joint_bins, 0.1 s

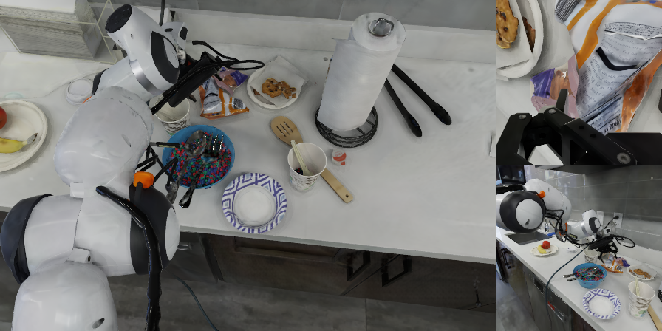R joints 1 58 -1 -60 -30 128 -12, 827 -77 40, 21 -41 -89, -43 78 -46, 88. Camera 167 -207 873, 46 2 -89, 2 -100 -1

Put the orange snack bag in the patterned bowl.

128 128 128 128 128 128 128 255
